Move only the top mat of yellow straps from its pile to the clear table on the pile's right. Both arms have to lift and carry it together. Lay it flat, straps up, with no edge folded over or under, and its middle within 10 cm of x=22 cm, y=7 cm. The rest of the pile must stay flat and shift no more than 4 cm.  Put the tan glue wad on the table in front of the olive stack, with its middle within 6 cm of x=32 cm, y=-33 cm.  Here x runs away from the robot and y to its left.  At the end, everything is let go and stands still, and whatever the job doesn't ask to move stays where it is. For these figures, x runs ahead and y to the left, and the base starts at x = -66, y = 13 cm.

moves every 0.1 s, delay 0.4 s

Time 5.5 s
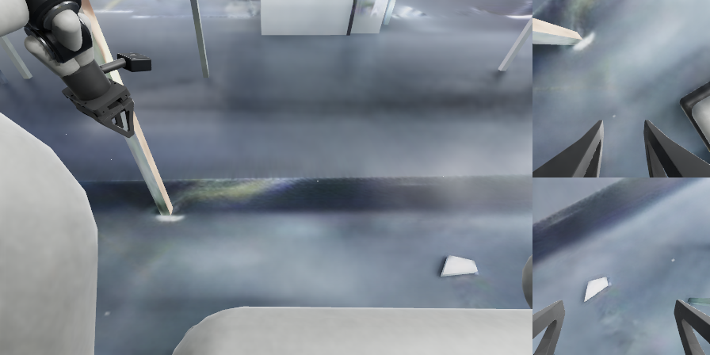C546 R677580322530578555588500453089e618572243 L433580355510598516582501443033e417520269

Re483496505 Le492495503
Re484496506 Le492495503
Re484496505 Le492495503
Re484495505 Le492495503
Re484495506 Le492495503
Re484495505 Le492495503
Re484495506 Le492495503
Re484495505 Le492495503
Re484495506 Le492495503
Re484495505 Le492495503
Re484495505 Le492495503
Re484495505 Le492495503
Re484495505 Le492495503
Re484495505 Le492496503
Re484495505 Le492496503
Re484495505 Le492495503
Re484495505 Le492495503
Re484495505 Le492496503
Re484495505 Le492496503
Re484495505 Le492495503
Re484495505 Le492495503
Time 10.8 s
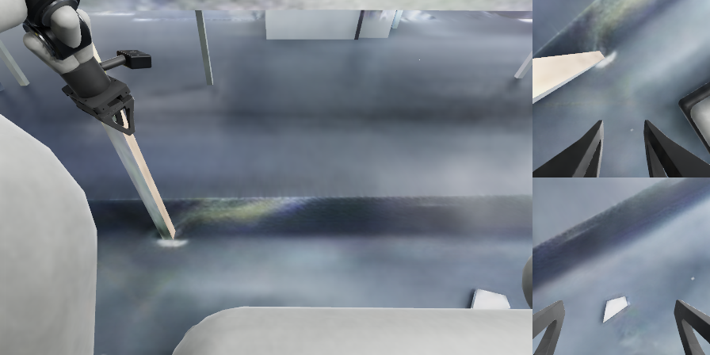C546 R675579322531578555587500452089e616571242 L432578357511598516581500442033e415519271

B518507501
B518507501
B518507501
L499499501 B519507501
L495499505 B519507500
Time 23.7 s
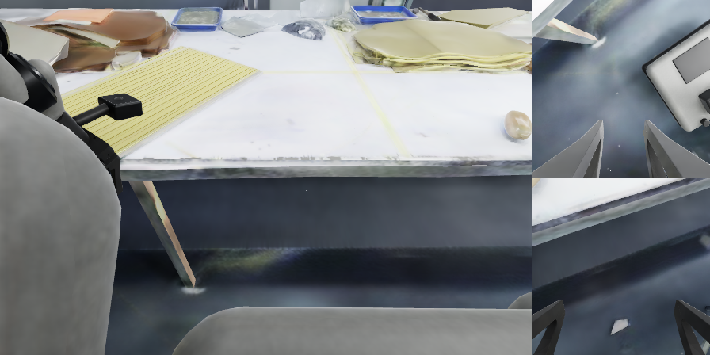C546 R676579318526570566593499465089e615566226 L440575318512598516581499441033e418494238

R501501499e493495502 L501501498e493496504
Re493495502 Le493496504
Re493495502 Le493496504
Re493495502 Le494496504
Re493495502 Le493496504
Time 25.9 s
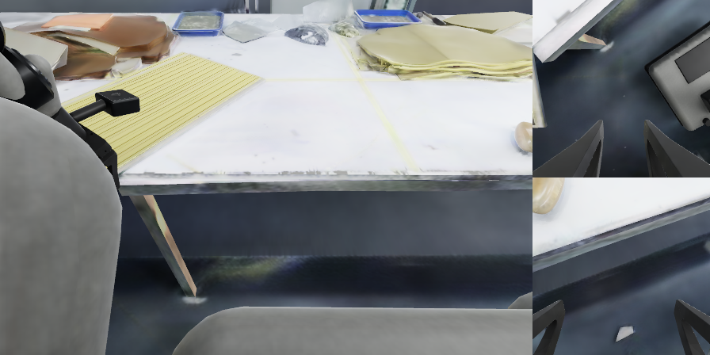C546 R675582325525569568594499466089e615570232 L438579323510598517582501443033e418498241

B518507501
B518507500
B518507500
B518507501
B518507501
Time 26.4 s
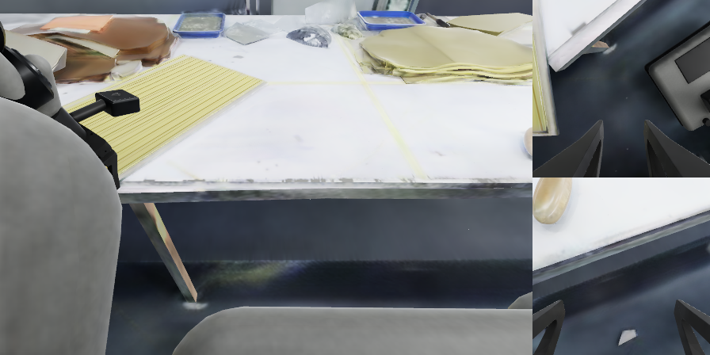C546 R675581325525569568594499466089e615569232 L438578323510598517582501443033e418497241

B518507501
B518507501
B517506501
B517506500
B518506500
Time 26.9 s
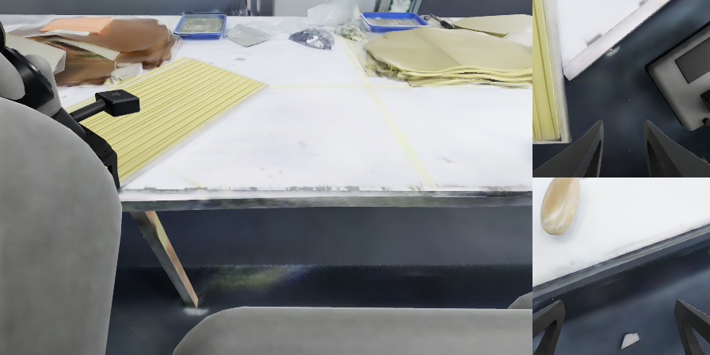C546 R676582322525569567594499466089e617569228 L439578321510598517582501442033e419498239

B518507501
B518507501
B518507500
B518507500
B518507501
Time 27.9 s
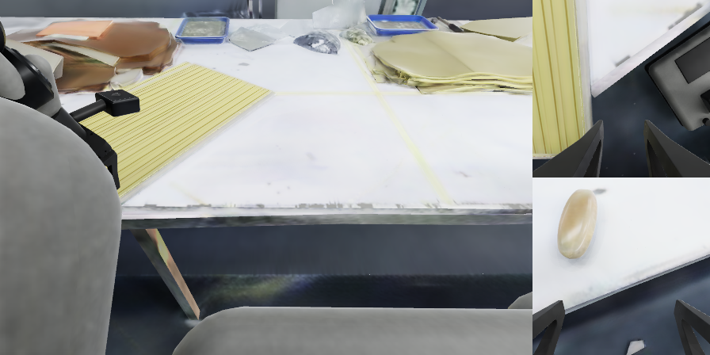C547 R676581321524569568594499467089e618569226 L439577317510598517582501443033e420497235

B518506501
B518507501
B518507501
B518507501
B518507500
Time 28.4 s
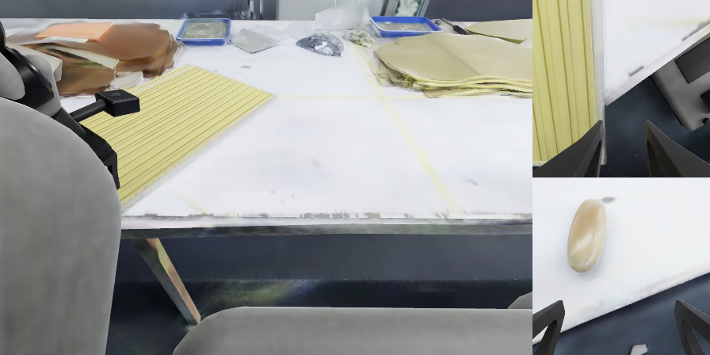C545 R670580327525569568594499466089e611567233 L433576324510598517582501443033e414496243

B518507500
B518507501
B518507501
B518506501
B518506500
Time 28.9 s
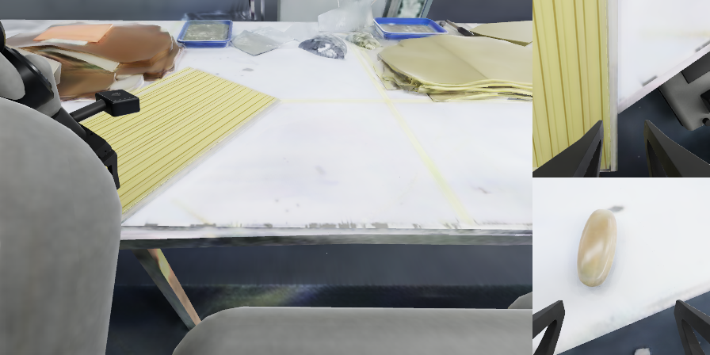C546 R675582328524570568594499467089e616570234 L438579324510598517582501443033e419498242

B518506501
B518507501
B513506500
B508504500
hold
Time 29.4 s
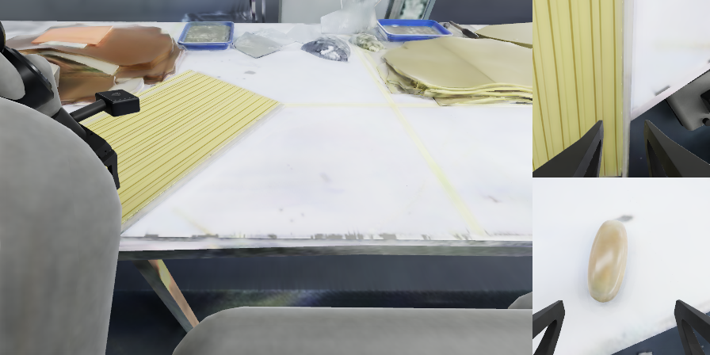C546 R672581321525570567594499466089e612569227 L435578319510598517582501442033e414497237

hold
hold
hold
R502510510497504501500
R504520520493507502500
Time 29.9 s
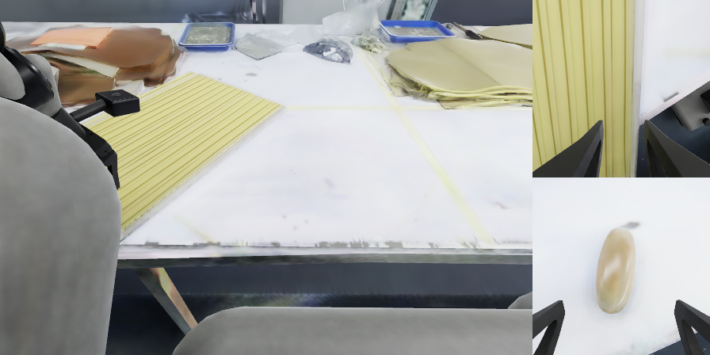C546 R674583322525570567594499466089e615570230 L437579321510598517582501442033e417499239

R504520525493507503500
R504497518499504500500
R505496515501502500500
R506506513
R505510513500502501500
R505503512
R504497511501501499500
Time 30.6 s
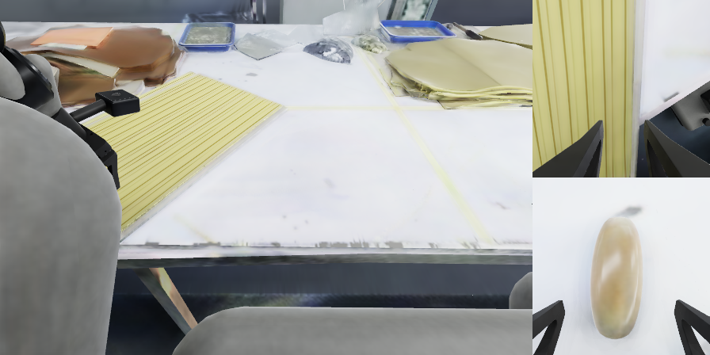C546 R676594329528577557590499457089e617569238 L437579321510598517582501442033e417499239

R504498509
R503499508
R503499508
R504499508
R504499508
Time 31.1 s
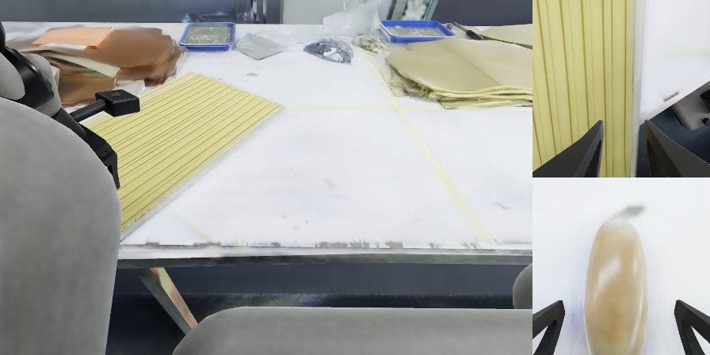C546 R677600333528579554589499455089e618568242 L437579321510598517582501442033e417499239

R504498507
R503497505502500500495
R502495504502500500495
R501495503501500500490
R501495504501500499490
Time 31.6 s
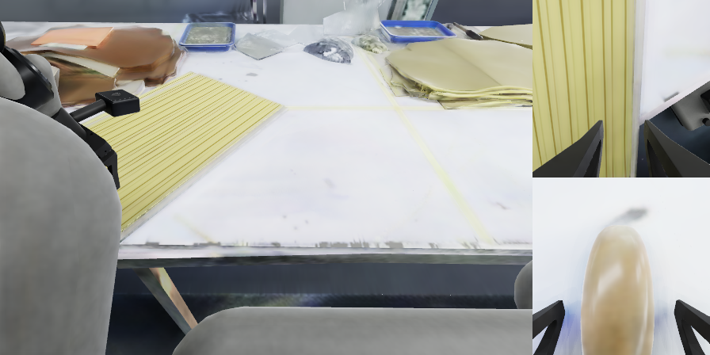C546 R678603335528579554589499455089e619567243 L437579321510598517582501442033e417499239

R501494503501500500490
R501495503501500500490
R501495502501500500490
R500497502501500500490
R500498501501500500490
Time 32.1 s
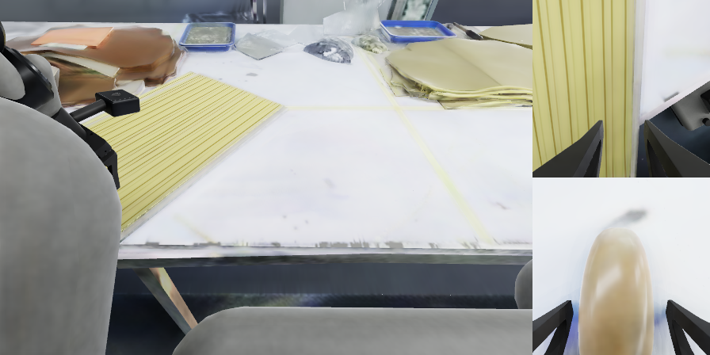C546 R679602335528579554589499455073e619566244 L437579321510598517582501442033e417499239

R500498501500500500490
R499499500500500500490
R499499500500500500490
R500499500500500500490
R500499499500500500490
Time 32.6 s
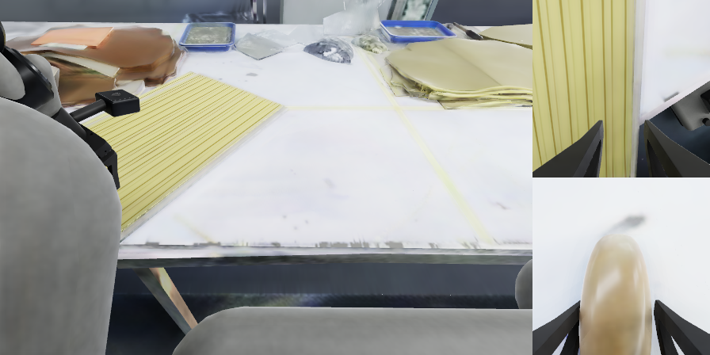C546 R679601336529579555589499455052e619566244 L437579321510598517582501442033e417499239

R500499500500500500490
R500500499500500500495
R500499499500500500495
R500500500500500500495
R501498500500500500505
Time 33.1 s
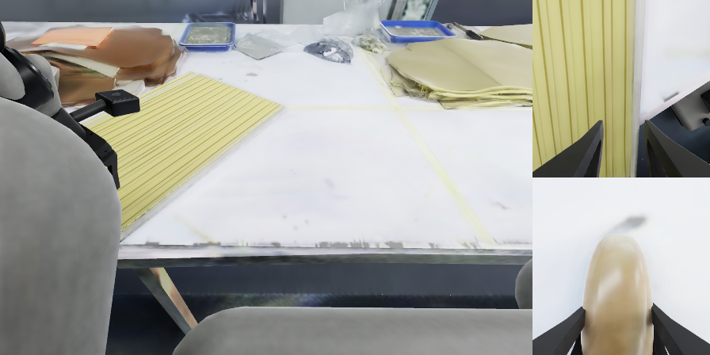C546 R679601336529579555589499455042e619566244 L437579321510598517582501442033e417499239

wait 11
R497487506
R494474512500498500500
R491471523500497499500
R488475530501497499500
R488483528500497499500
R490485530501498499500
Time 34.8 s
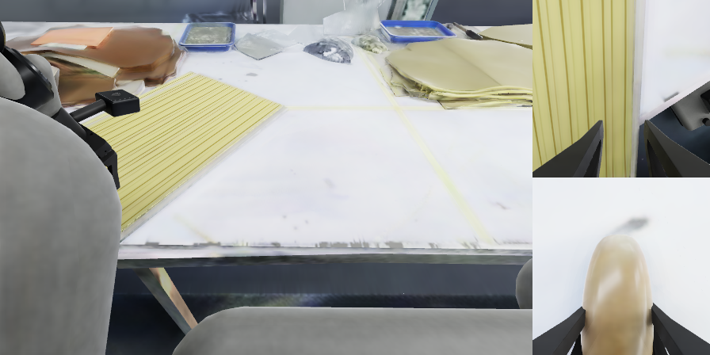C546 R678599338527579555590500456042e619564246 L437579321510598517582501442033e417499239

R489485534501498498500
R488485533502497499500e498485524
R489483534502498499500e495488526
R486487537503498500500
R482494536502497500500
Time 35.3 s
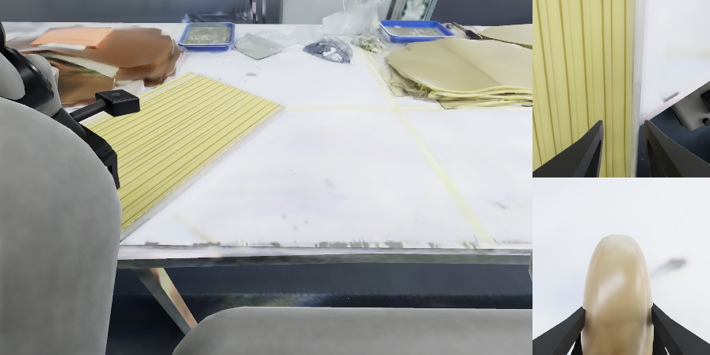C546 R670594352524580555592499461042e621556255 L437579321510598517582501442033e417499239

R485494536503497500500
R484493538503497501500
R483494537502497501500
R482498535502496501500
R483501532503496501500
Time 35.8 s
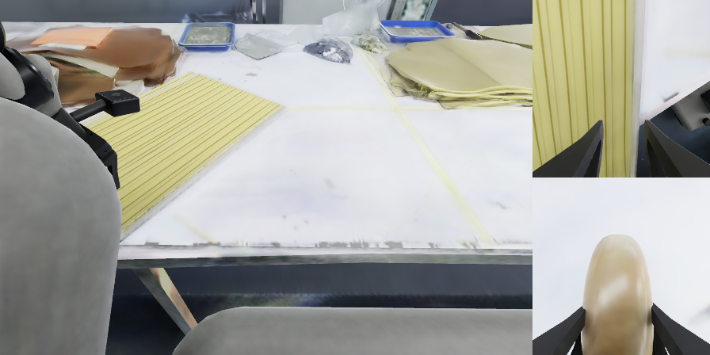C546 R665593367523579556594497465042e618550268 L437579321510598517582501442033e417499239

R485504527502497500500
R489502517
R491503513
R494504511
R494507510500498501500
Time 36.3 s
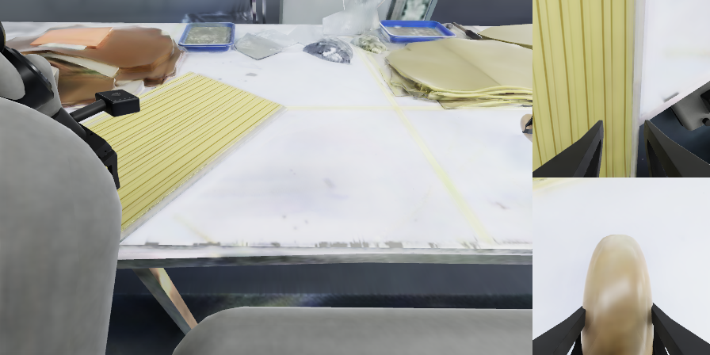C546 R660595381521579558595498469042e611548280 L437579321510598517582501442033e417499239

R491506510
R494501508
R496501506
R497503505
R497506504
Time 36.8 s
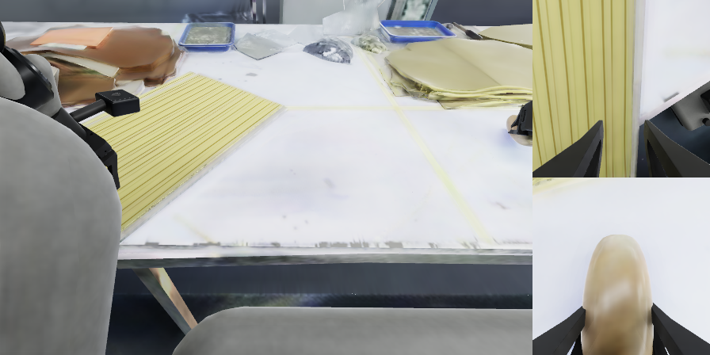C546 R658599385519579558595499470042e608547285 L437579321510598517582501442033e417499239

R496505504
R495502504
R497500503501499500529
R497500502500499500529
R498500502500499500519
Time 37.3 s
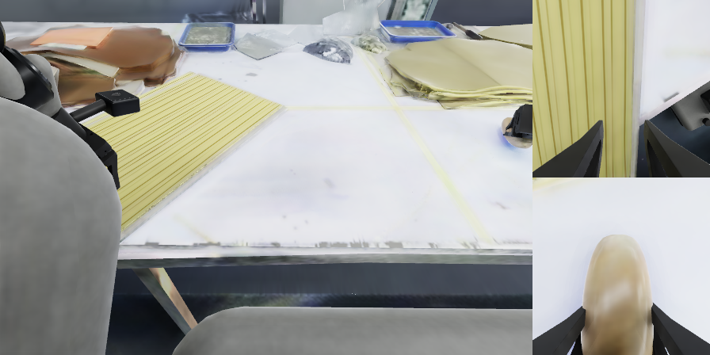C546 R658601386519579559596499470042e606548287 L437579321510598517582501442033e417499239

R498500502
R497500502
R497498502
R499498501
hold
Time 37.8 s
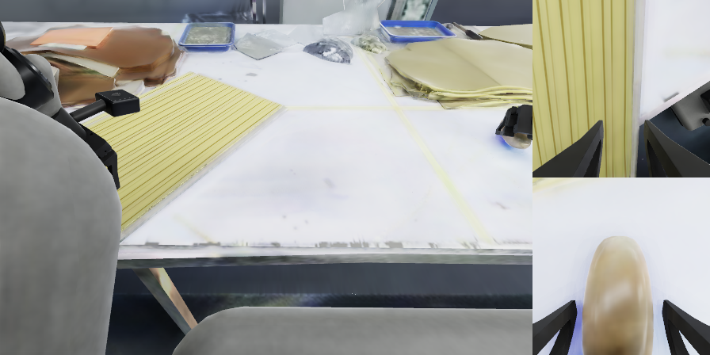C546 R657602386518579559596499471069e606548287 L437579321510598517582501442033e417499239

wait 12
R494488492499496499500 L489500508
R487477484499491499500 L477502516501500501500
R493472477498491497500 L471504519
R495480474495490496500 L474505518501500502500
R485484477494487496500 L476505519
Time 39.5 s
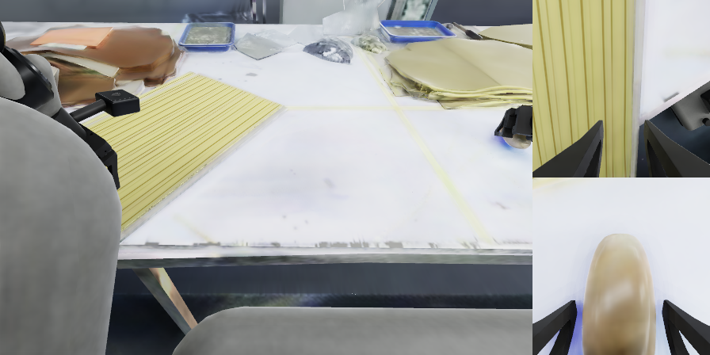C546 R654600388515578561597501475069e608547285 L437579321511598516581500441033e417499240

R483487485496489498500 L482503514501500501500
R481488489496488497500 L482503513
R475491488494484496500 L480503515501500501500
R482493491495489496500 L484502512
R483491494497489496500 L488503509501500500500
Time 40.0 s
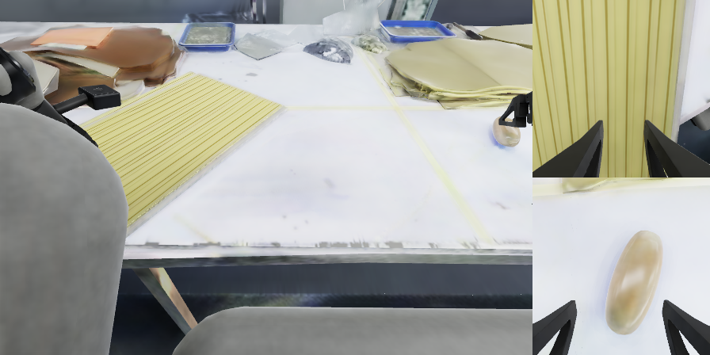C546 R645586381506579562600495496069e616543273 L424582330508598518582504442033e415502244

R476489494496485494500 L484502513
R466486496496481493463 L479502515501500502500
R467483499498482493463 L482504513
R468487499498482493476 L484504512501500501500
R467490500498482493500 L483504512
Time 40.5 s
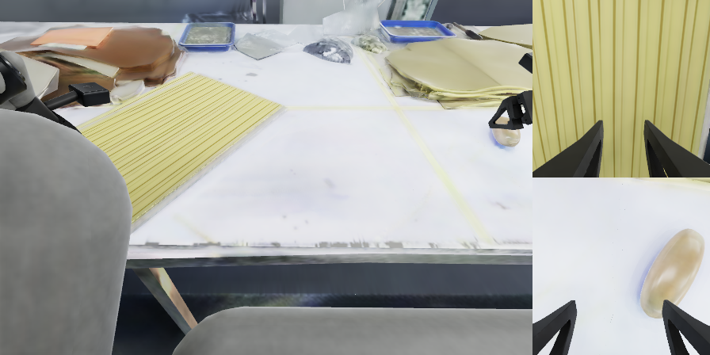C546 R632586376497584554597490521069e618537269 L416583336507598520581506442033e413505247

R465490501498481493500 L484502512
R464489503499481492500 L485503511
R478491503500489495500 L491502506
R475493504500489497500 L492502506501500501500
R469495502499485495500 L489501509
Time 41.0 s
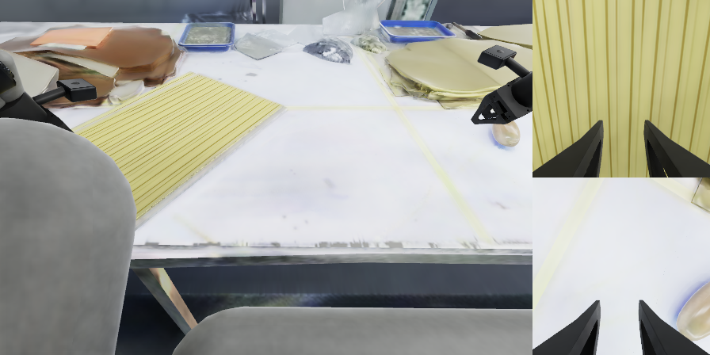C546 R615582376490588547584481552031e617532268 L408584342504598521581509442033e412509251

R474496502500488496500 L490501508
R470494503500488497500 L491502507
R469495502499486495500 L490502508
R472496501499488497500 L490501507501500501500
R469494502500487497500 L492502506
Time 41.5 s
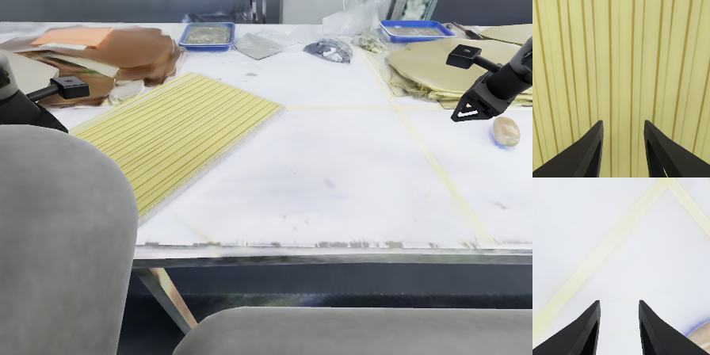C546 R601581377487589543568476570031e616531270 L403585345503598522581511443033e410513253

R468495501500485495500 L489501508
R469496501500487497500 L490500507
R468496501499488497500 L491502506501500500500
R467497500499486496500 L491502507
R468497501499487497500 L490501506
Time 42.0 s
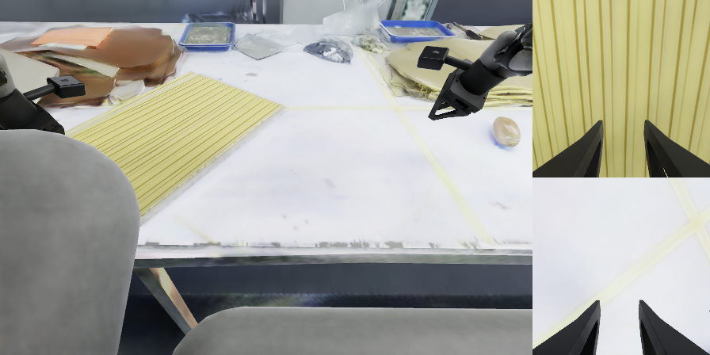C546 R588581377485591538549473583031e614531273 L398586349502597522581511442033e409516256

R469497501499488497500 L492501507501500501500
R466497500499486496500 L491502508
R467497500499487497500 L491502506
R468498500499487496500 L491502506
R466498500499486495500 L491501507
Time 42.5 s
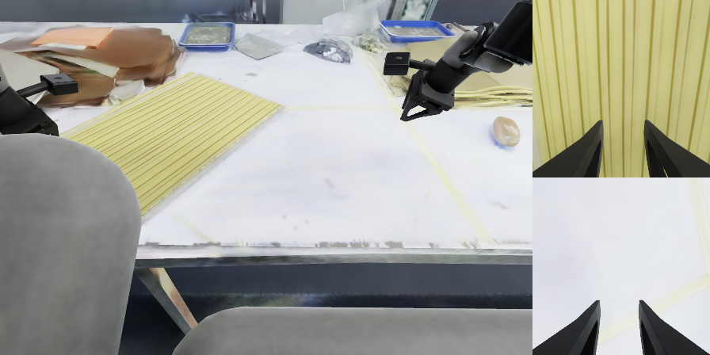C546 R573581377483593532528474592031e611531278 L394587352501597523581513442033e409520258

R468499499499488497500 L492501506
R467498499499488497500 L493502506501500501500e501503505
R468499499498487495500 L492502506
R468499499499488496500 L493498507
R466498500499487496500 L492494510
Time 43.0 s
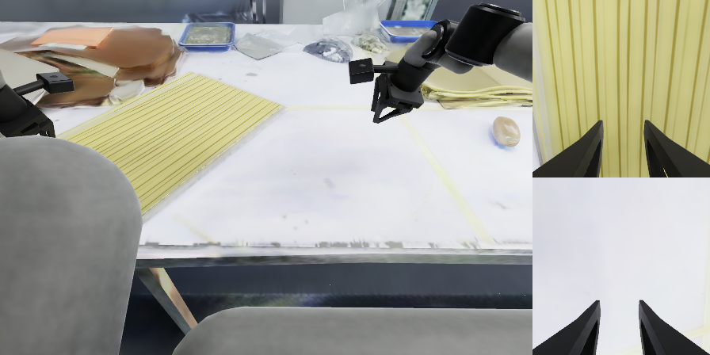C546 R555582376481595525503475597031e606532284 L390587355501597524581514442033e408524260

R466500499499487495500 L491496508
R467500498499488495500 L493500507
R466500498499487495500 L493499507
R466500500499487495500 L492498508501500501500
R468500499499488495500 L493497507
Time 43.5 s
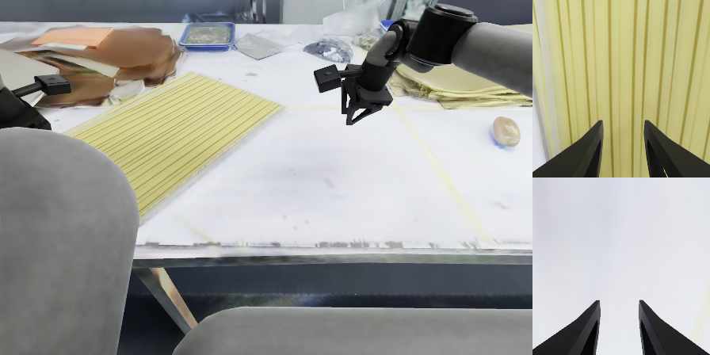C546 R541584375485597518481479596031e599533291 L385589357500597524581514443033e408528262

R466500497499487495500 L494498506
R465500498500487494500 L492498507
R468501498500488495500 L492498506
R466501496500487495500e473489511 L494497507502500500500
R466501498500487494500e470486511 L493498507
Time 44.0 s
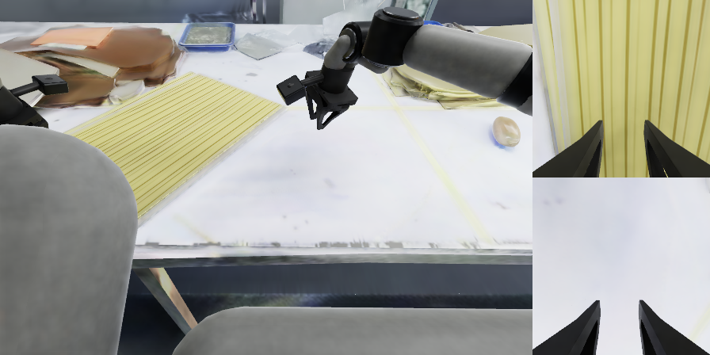C546 R524586373489599512458485590031e590533298 L382591359499597524580515442033e408531265

R467498499500488495500 L492498506
R464497498501488495500 L494498506
R467501497501488494500 L495498506501500501500
R469503496500488495500e469490506 L494497506
R480500498500493497500e478486503 L496497504
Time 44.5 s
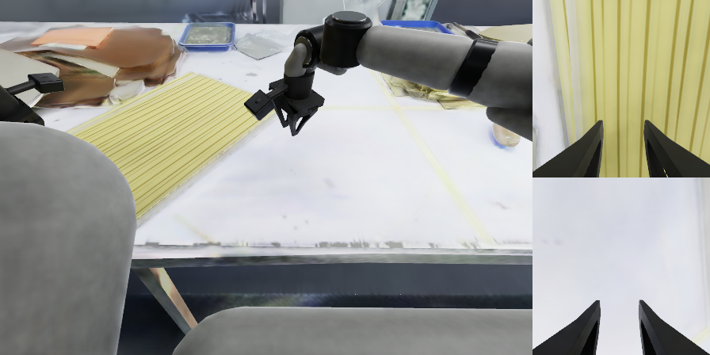C546 R508589372496600509438491578031e577531304 L378591362498597525581516443033e409534267

R484495501502495498500 L496497503
R484496501502495498500 L497497504
R483499500501494498500 L496497504
R485499499500495498500e482491501 L498497503
R490499499500496498500e484488499 L498497503
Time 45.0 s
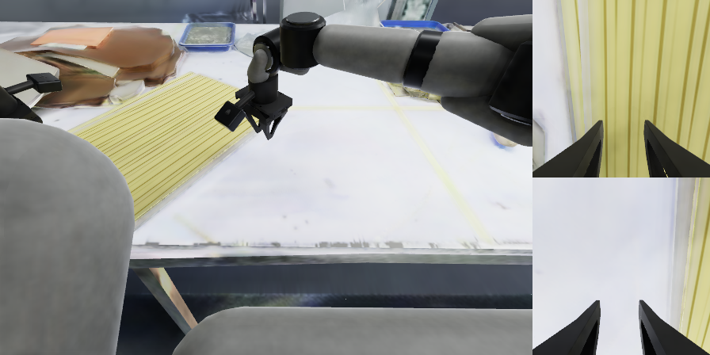C546 R497591370503600508426496568031e565528307 L376592364498597525580517443033e410536269

R490497501502497498500 L497496502
R489496501502497499500 L497497502
R490499499501497499500 L498497502
R492499500501497499500 L498497502
R495499501e489491498 L499497502
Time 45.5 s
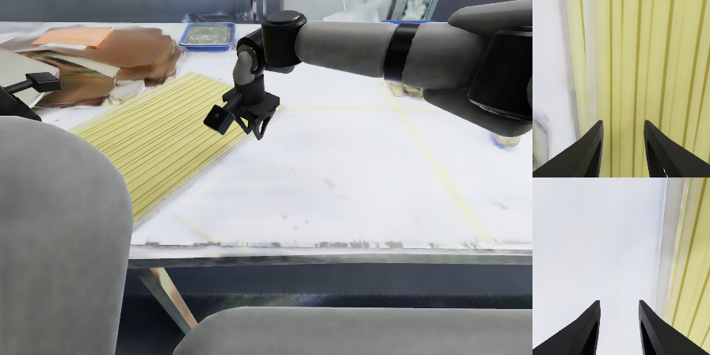C546 R492591370506599509421499562031e559526307 L375592364498597525580517443033e410537270

R497499501e492491498 L498497502
R497495502 L499497501
R497495502 L499497501
R497495502 L499497501
R498495502 L499497501
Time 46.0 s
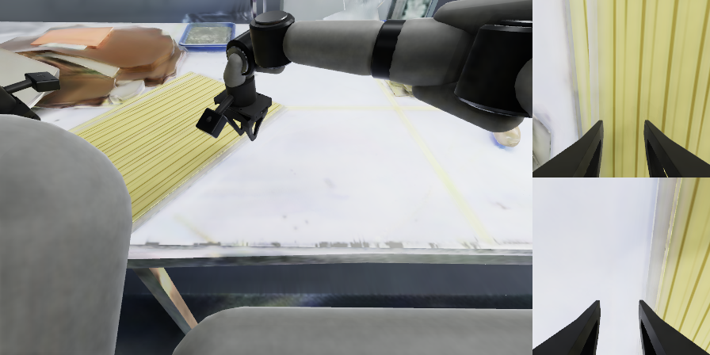C546 R489593369508599509419501559031e556525307 L375592365498597525580517443033e410537271

R498496502 L499497500
R499497502 L500498500
R499498501
R499498500
L500498500
hold
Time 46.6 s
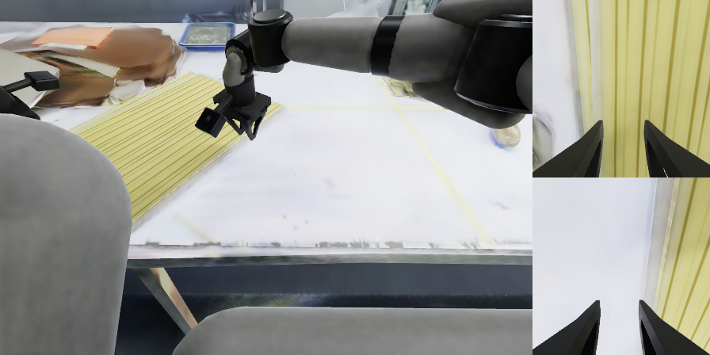C546 R489592369507599510419500559031e555524307 L375591365498597526580517443033e410537271

hold
B506502500
B510503500
B515505500
B517505500
B518506500
B518506500
B518506500
B518506500
B518505500
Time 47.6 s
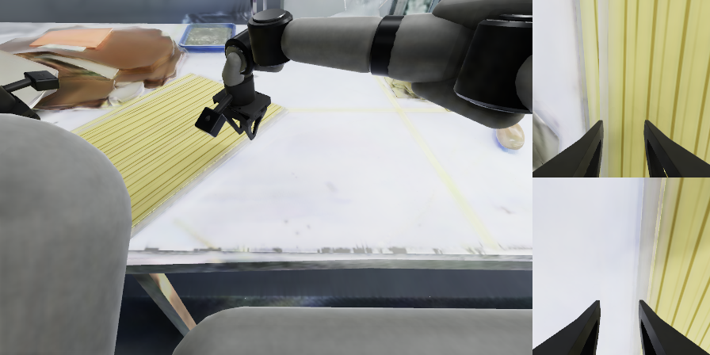C546 R488590372507599510419500558031e555522310 L374590367497597526581517444033e411535273

B518505500
B513504500
B509503500
B504502500
hold
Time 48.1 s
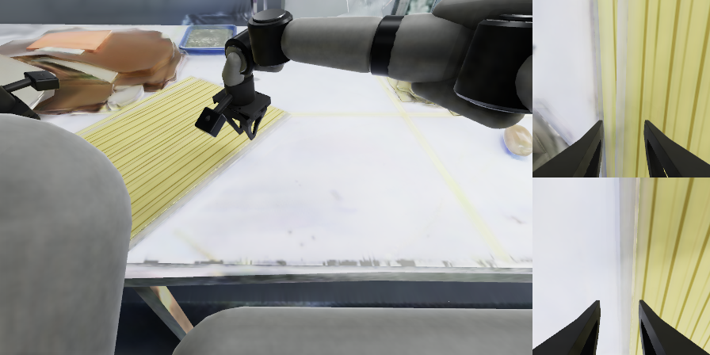C546 R489591370507599510419500559031e555523306 L375590367498597526580517443033e410536271

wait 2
R499507501 L499507500
R498514502 L499513501
R497517501 L499515501
R498517499 L498516500
R500513498 L498511499
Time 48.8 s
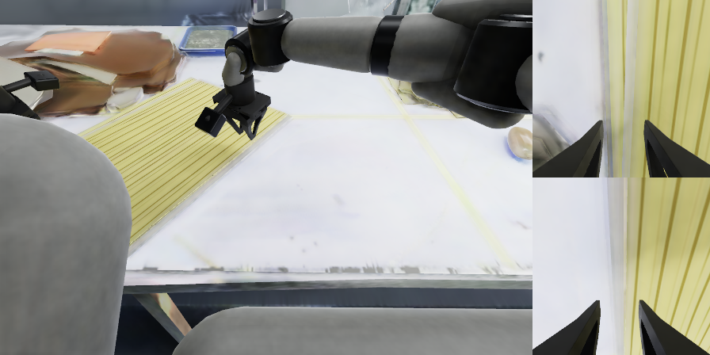C545 R485590371507599511419499558031e552522308 L372589365498597526581517444033e408536271

R500510498e494499500 L497508500
R500511499e493498499 L498507500
R501511498 L498509500
R499506499 L498510500
R499507498 L499509500
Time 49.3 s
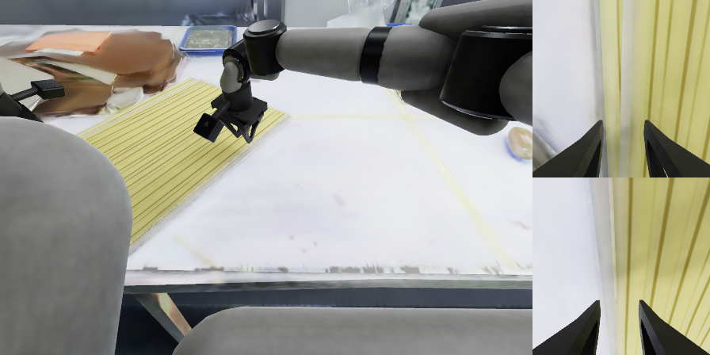C545 R484595372506599512419498558031e550524308 L372595365498597526581516443033e408538272

R501507498 L498506500
R502505498499499499469 L498503500501501501468
R502503499499499499469 L499501501501501501468
R501503499499500499483 L499502499500500501483
R501503499499500499494 L498501499500499501492
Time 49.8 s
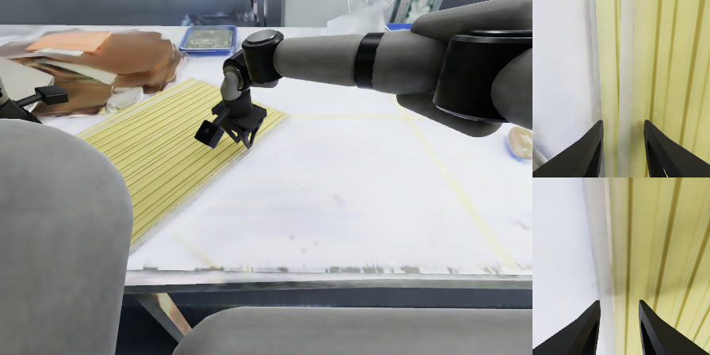C545 R483598372506599512419498558031e548525308 L372598365498597526581516443033e409539272

R502503498499500499494 L498501499500499501492
R502502498499500500494 L499501499500500500492
R502502499
R502501499
L499498500
